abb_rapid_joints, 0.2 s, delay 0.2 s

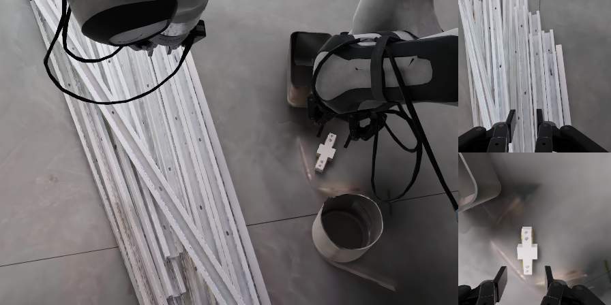R joints 0 17 18 -128 3 137 36, 480 -208 76, -15 7 -99, -37 -93 -1, 50. L joints 8 19 -43 -113 43 125 -73, 569 118 202, 30 25 -92, 26 -95 -17, 29. Camera 47 -35 883, 43 2 -90, 6 -100 0
T_ROB_R: MoveAbsJ [-0.5,17.0,18.4,-128.3,2.9,137.2,36.3], vmax, fine, tool0;
T_ROB_R: g_MoveTo 49.9;
T_ROB_L: MoveAbsJ [8.0,18.5,-43.2,-113.0,43.1,125.0,-73.2], vmax, fine, tool0;
T_ROB_L: g_MoveTo 29.2;

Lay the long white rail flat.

T_ROB_R: MoveAbsJ [0.7,20.0,17.4,-127.3,0.9,139.3,38.2], vmax, fine, tool0;
T_ROB_L: MoveAbsJ [-3.9,35.5,-37.1,-94.7,49.4,116.3,-78.5], vmax, fine, tool0;
T_ROB_L: g_MoveTo 25.6;
